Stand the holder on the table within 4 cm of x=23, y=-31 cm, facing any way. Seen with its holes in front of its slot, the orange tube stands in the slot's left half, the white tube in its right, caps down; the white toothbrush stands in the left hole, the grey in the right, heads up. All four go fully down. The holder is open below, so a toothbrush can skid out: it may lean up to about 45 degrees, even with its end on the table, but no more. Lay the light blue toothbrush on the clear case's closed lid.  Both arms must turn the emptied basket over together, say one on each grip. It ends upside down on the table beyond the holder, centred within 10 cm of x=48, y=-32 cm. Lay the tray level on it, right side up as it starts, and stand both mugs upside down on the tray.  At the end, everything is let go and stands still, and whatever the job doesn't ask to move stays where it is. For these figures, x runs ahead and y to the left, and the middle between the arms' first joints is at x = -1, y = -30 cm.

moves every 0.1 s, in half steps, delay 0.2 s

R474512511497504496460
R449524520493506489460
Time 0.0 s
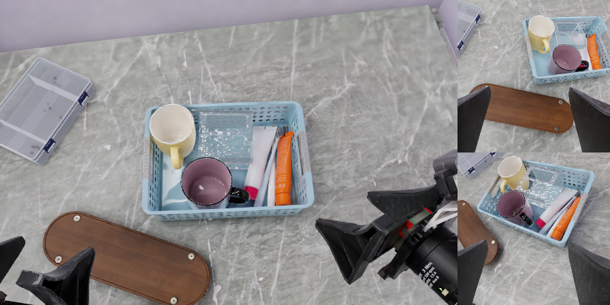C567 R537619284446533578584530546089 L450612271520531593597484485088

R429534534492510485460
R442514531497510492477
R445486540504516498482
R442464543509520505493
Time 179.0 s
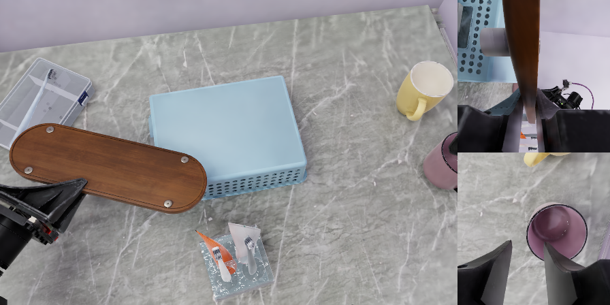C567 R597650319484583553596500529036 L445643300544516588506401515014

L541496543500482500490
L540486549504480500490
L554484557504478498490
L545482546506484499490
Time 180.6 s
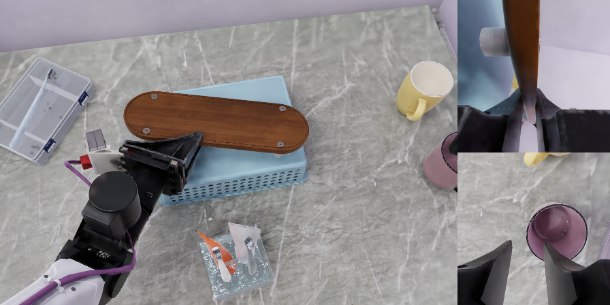C567 R597650319484583553596500529036 L487647320532523592505403522014

L515504522504488497490
L504500517506490497490
L496500516506490497490
L496492514509492495490
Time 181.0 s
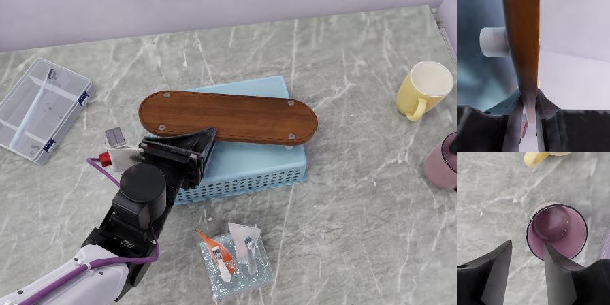C567 R597650319484583553596500529036 L492652324528525592505403525014

L492490513510492497490
L493496511508494497490
L493500509508494499490
L493504507508494499490
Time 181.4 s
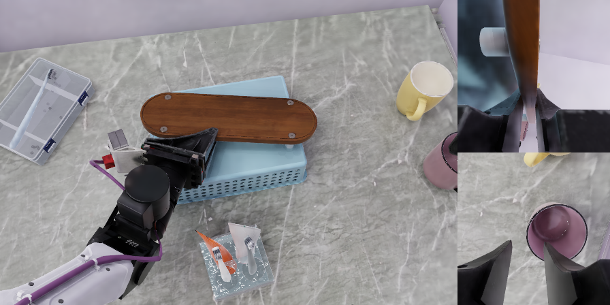C567 R597650319484583553596500529036 L492653325527525593503403525014

L491506505506494501490
L491504505506494501490
L490502503504494502490
L490502501504494502490
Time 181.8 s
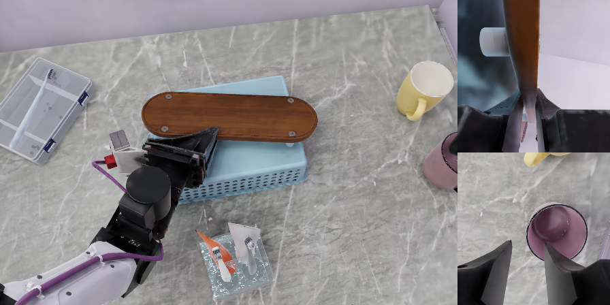C567 R597650319484583553596500529036 L493654325527523593502403523014

L490502501504494502490
L490502501504494502490
L490502501504494502490
L492502501
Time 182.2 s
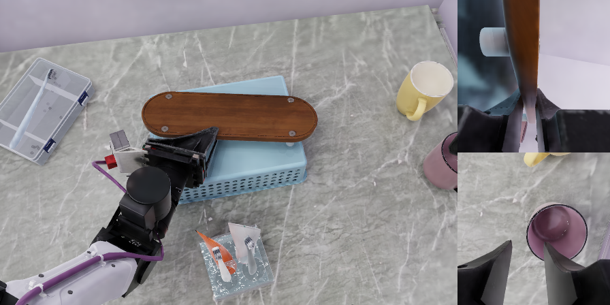C567 R597650319484583553596500529036 L493654326527522594502403523014

L494500499
L496500498
L498500496
L501502494
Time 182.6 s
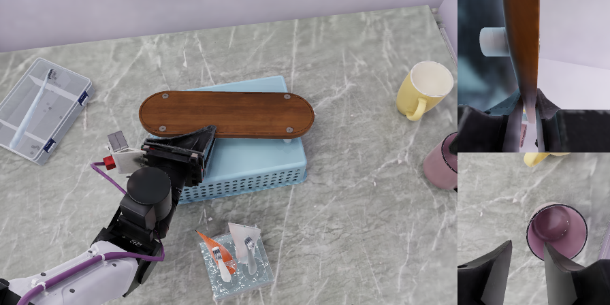C567 R597650319484583553596500529036 L492654326524522595501402522014

L500500496
hold
hold
hold
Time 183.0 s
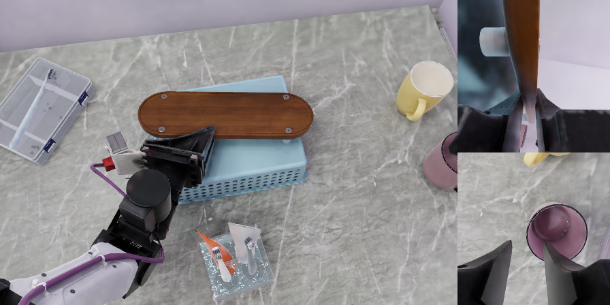C567 R597650319484583553596500529036 L491654326524521595502402521014

R500526498 L500508498496502502515
R500552496 L500514498492502503515
R500574496500498500500 L500520496487502507514
R502576502 L500528496483502508500
R506568515508498497500 L500534496481502510500
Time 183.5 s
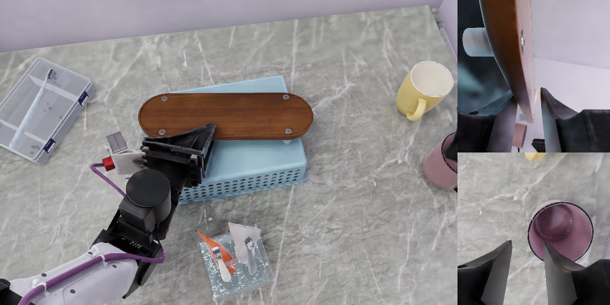C567 R596655317484584551596501529036 L491654326524520595501402521027

R508566521510498497500 L501536494478502511500
R508542521511498495500 L502534496478502511500
R509518523511498495500 L502532496476502511500
R508498521511498495500 L504522498481502508500
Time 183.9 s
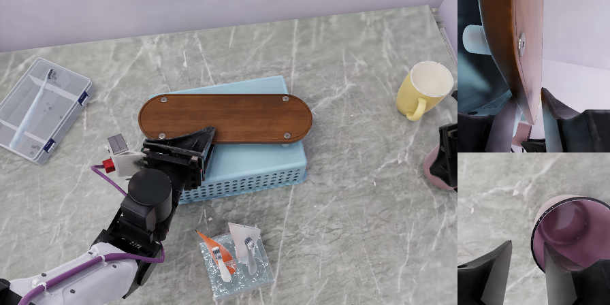C567 R596667315483585549596502529036 L491657325524525594504403525028

R506496517508498497500 L504514500485502506500
R505498511506498497500 L500512484487502507500
R505498509 L495512471487502507500
R503500506 L493510459487502507500
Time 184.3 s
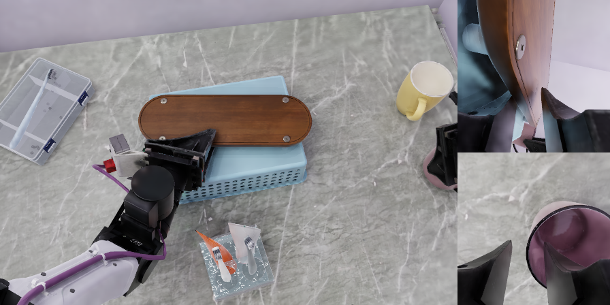C567 R596668317484584552596501529036 L491659325523529593505404528028

R504500502 L488512448487502505500
L484514448487500505500
L484514450489500505500
R500502498498500500464 L486512464489498505500
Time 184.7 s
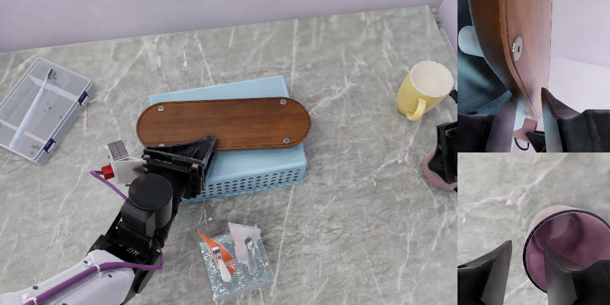C567 R597668318484583554596499530036 L491658321524530592506405529028

R498502500498500502464 L489510478492498503500
R498502500498500502477 L491512491492498503500
R500502498498502500495 L491518491489498505500
R500502498498502500494 L491518491489498505500
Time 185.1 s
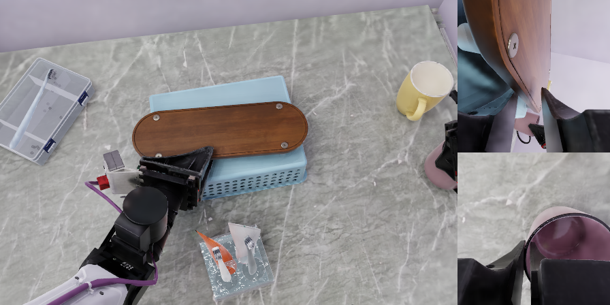C567 R597668318484583554595499530006 L490658316525530592507405530028

R500502498498502500494 L491518491489498505500
R500468498 L485488490492498503500
R502436498 L479456489492498503500
R492408499498502504494 L480420485496504500500
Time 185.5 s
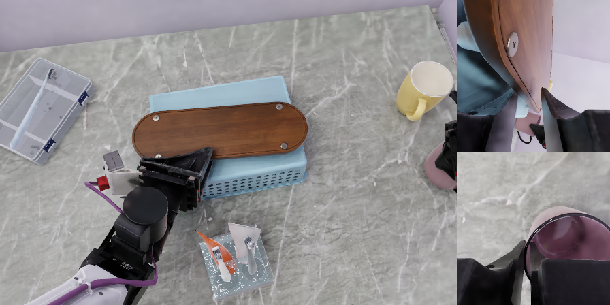C567 R597668318484583554595499530006 L490658316525532591508405531028

R487382508501504506494 L484400482497510496500
R471380521505506513494 L492406483497516492500
R457392521506508521494 L500426482493522491500
R438406517503508527494 L511440479489528493500
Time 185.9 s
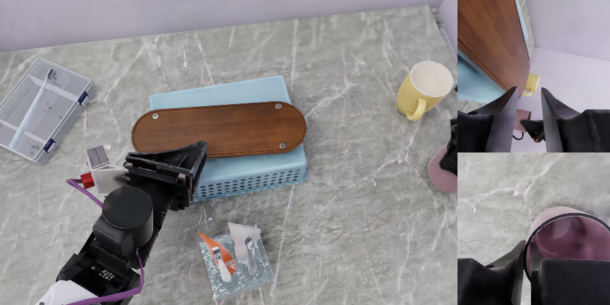C567 R596662316482586548596504528006 L488643313527527592505404527028

R440428511501504524494 L512468483487524494500
R434430512501504528494 L514456482489526493500
R433430518500506530494 L515446478491526491500
R427426521500508534494 L515432474493530487500
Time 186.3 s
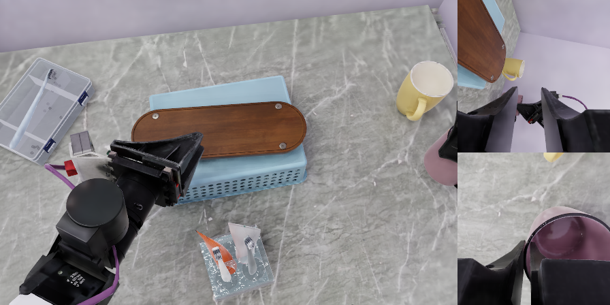C567 R590653317476585546596515524006 L488630310538524589503403525028

R435432520503506529494 L513438479495524489500
R431430518502506531494 L518442468495524489538
R429430518500506534494 L523454456493524489538
R421424519499506538494 L527452443491526489528
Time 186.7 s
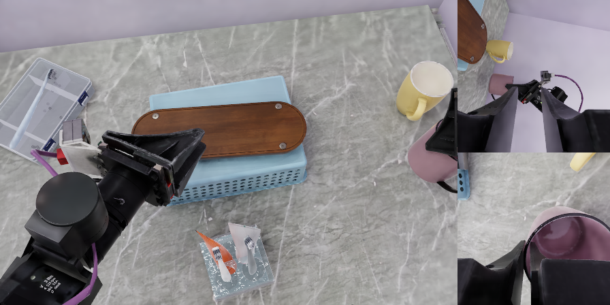C567 R583649319468584544595526519006 L489620307547520586500403523033

R431430518502504532494 L526458455493522491500
R421424517502506536494 L522474470493516493500
R413418516499508542494 L518494488490510497500
R415418518499506540494 L517510496490508501500
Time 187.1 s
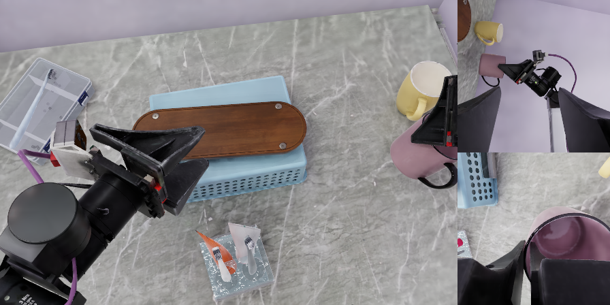C567 R576645320460581542591538513006 L491611300554517582497402522066

R405414519498506546494 L514510500490508501500
R401410516496508548494 L512506499492506501500
R410416513497508544494 L512504499492506499500
R403410517498508548494 L510504501494506499500
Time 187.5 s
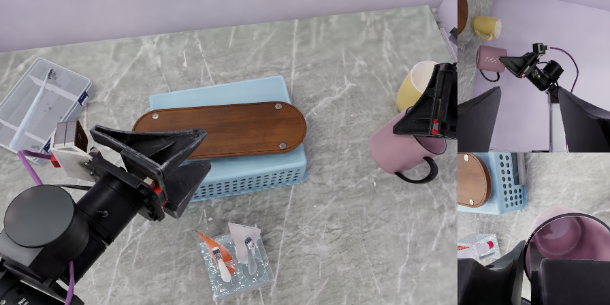C567 R566641322451577541585552506006 L491611299556517581497403523066

R401404522500508552494 L510508503494504499500
R410408525504508547494 L506512503
R404404527504508551494 L502510502
R398402524503508555494
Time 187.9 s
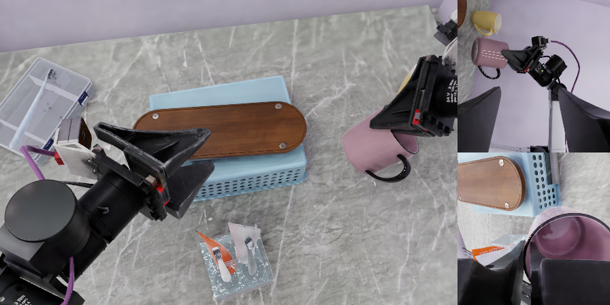C567 R556636322441571539576565496006 L493611299558519579497403525066

R411410519504506549494
R404412515502504553494
R400414510497506554494
R412420508500504550494
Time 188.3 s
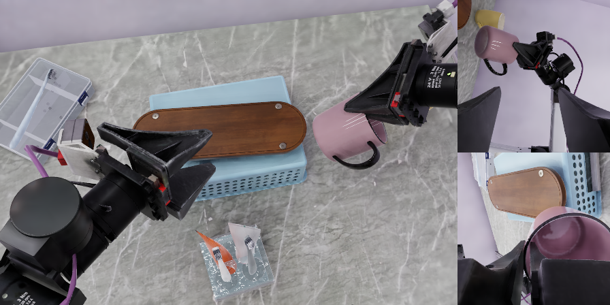C567 R545630326433561541563577489006 L493612299558520579497404527066

R407412507500504552494
R404404509501504557494
R416406508504504551494
R413402506506502553494
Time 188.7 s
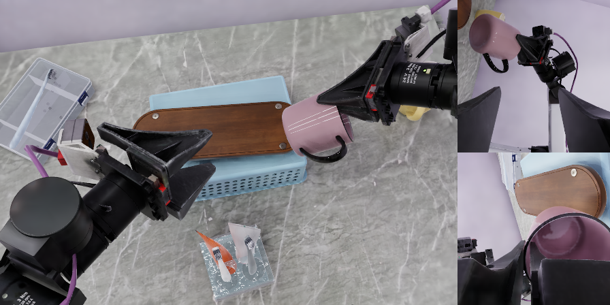C567 R534628328426552542548585479006 L493612299558520579497404527066

R417400506506502551494
R421400507506502549494
R439410503509500539494
R447416504510500535494
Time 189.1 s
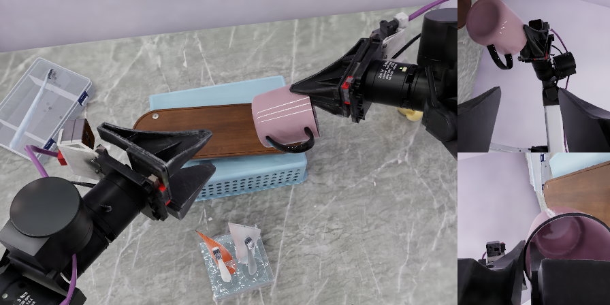C567 R523624329420540545531591473006 L493612299558520579497404527066

R457424503510502531494
R457428503510502531494
R460432501511502527494
R464432502511502526494
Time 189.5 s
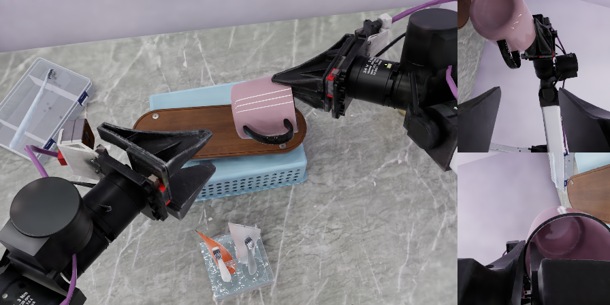C567 R517620330417532545519593470006 L493612299558520579497404527066

R469430504513502524494
R471430503513504522494
R472432501513502522494
R472436499514502520494
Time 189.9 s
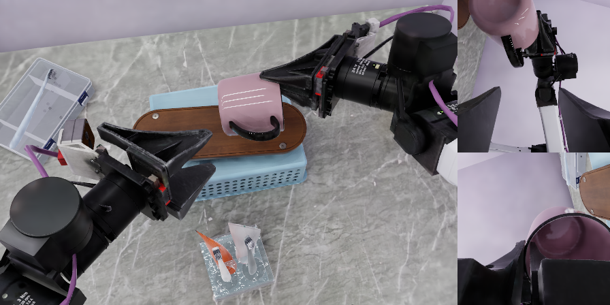C567 R513618331415527546512594467006 L493612299558520579497404527066

R478438499514502518494
R484440498516502516494
R488442499516500514494
R488442497516500514494
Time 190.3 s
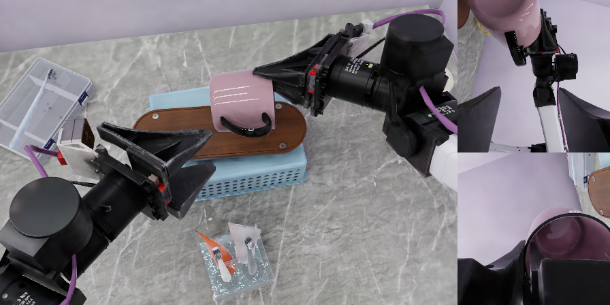C567 R510617331415525547508594466006 L493612299558520579497404526066

R488442497517498512494
R489440495519498512494
R491444495519498510494
R493448495517500510494
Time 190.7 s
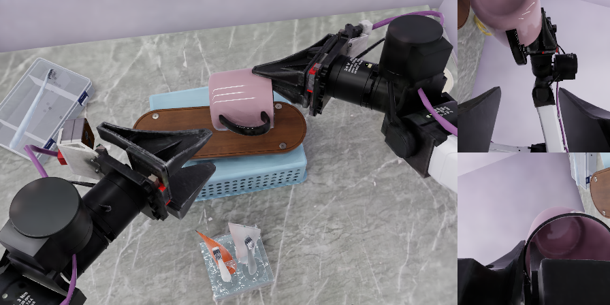C567 R510617332415523547506594465006 L493612299558520579497404526066

R496456498515500508494
R500464498511500505494
R502472496508500503494
R504478497
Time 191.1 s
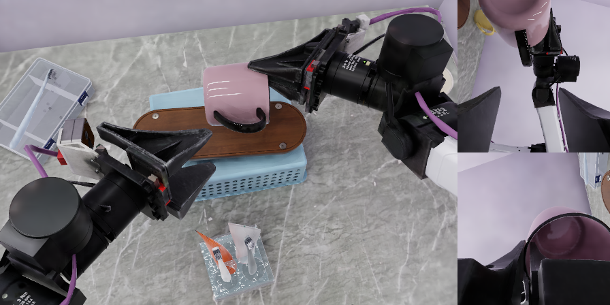C567 R508613332414518547504595469006 L493612299558520579497404526066

R504482497
R502486498
R502492500
hold
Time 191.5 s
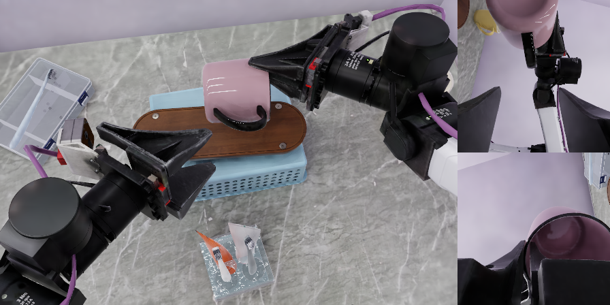C567 R509610331414516548503596472006 L493612299558520579497403526066

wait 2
L516502520490500497500
L530502538481498494500
L532502538481498494500
R502506502 L533510542480498496500
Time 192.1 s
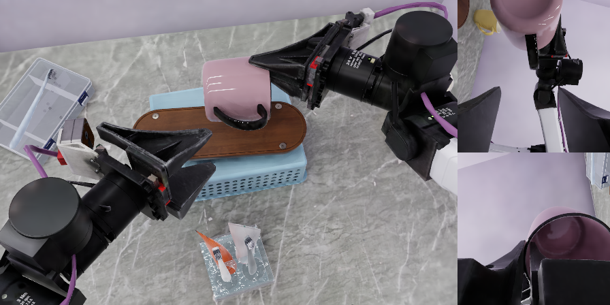C567 R509610331414516548502596473006 L493611299558520579496404527066

R502508500 L525518539484496498500
R502508500 L523518541486496498500
R500506500 L518516534488496499500
R500506500 L515512530492496499500
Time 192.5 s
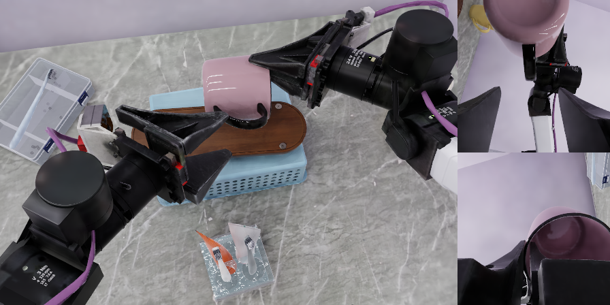C567 R509609331414516548502596473006 L498611305559523577493406533066

R500504500 L513506526
R500504500 L515504528
L515504528
L515504528
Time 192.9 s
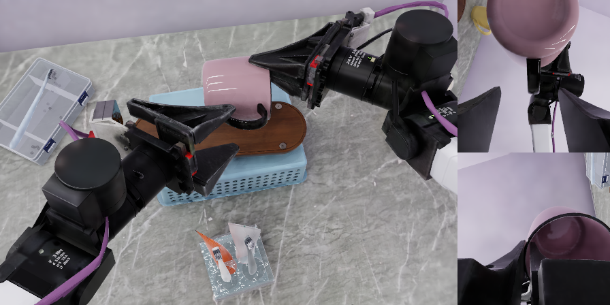C567 R509610331414516548502596472006 L500614307559525577493407536066

R500504500 L515500528
L515498526
L511494524
L508492519
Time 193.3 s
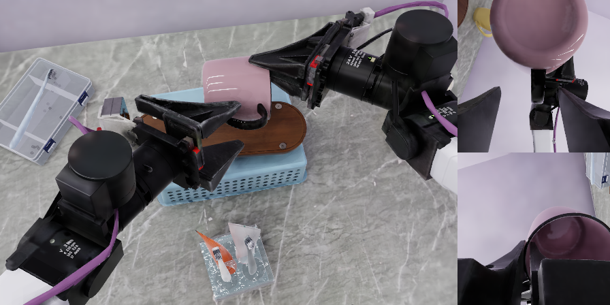C567 R509610331414516548503596472006 L502615310559527576493408537066

L504490517
L504490515
L504492515
L505494513
